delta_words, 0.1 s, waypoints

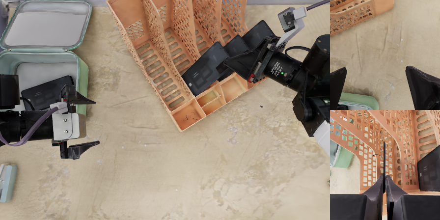R 148 535 194, -71 35 61, 64 67 37, 3. L -179 521 37, 81 58 11, 12 1 -99, 88. Camera 713, -2 99 13, 100 2 0

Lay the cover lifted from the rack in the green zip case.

R up 50 tipaway 2 cw 1 close 3 L right 0 tipaway 0 open 1
